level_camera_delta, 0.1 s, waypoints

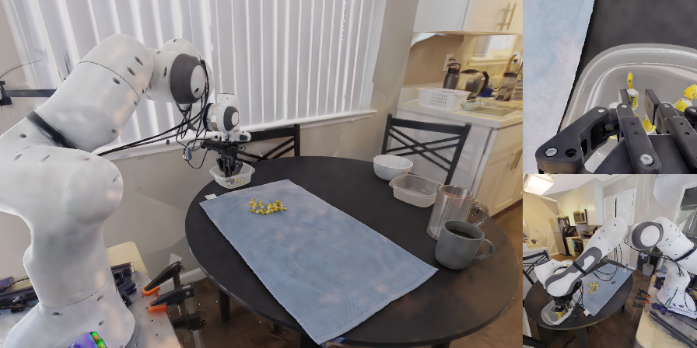R -131 503 1076, -1 100 -7, -76 4 64, 21. Camera 528, 0 40 91, 100 0 0

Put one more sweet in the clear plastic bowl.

R504454507501500500510
